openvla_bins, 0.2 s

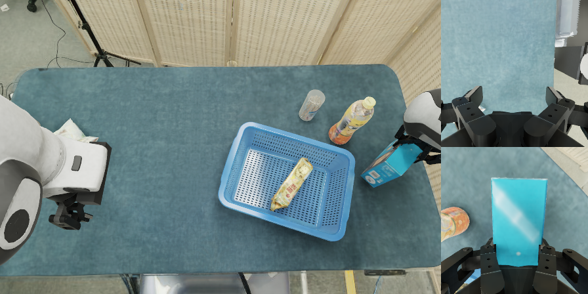R 516 13 770, -2 37 93, 68 69 -26, 44. L -253 90 545, -1 38 93, -4 93 -38, 85. Camera 860, 2 -38 -93

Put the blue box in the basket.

128 125 118 128 128 128 84 128 128 128 128 128 128 255
